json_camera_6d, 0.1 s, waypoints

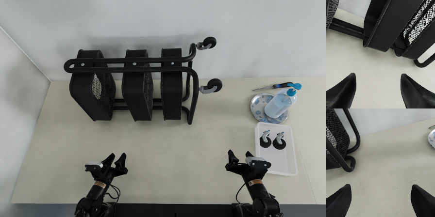R 313 187 816, -8 -59 80, 98 12 18, 75. L -196 208 860, 29 -62 72, 88 -11 -45, 56. Camera 1034, -4 -45 -89
{"right": {"position": [0.313, 0.187, 0.816], "rotation": [0.204, -0.800, -0.565, 0.976, 0.119, 0.183], "gripper": 0.075}, "left": {"position": [-0.196, 0.208, 0.860], "rotation": [-0.364, -0.773, -0.519, 0.884, -0.112, -0.454], "gripper": 0.056}}

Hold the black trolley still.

{"right": {"position": [0.295, 0.158, 0.805], "rotation": [0.344, -0.787, -0.512, 0.930, 0.210, 0.303], "gripper": 0.074}, "left": {"position": [-0.161, 0.191, 0.869], "rotation": [-0.348, -0.787, -0.510, 0.879, -0.085, -0.469], "gripper": 0.055}}
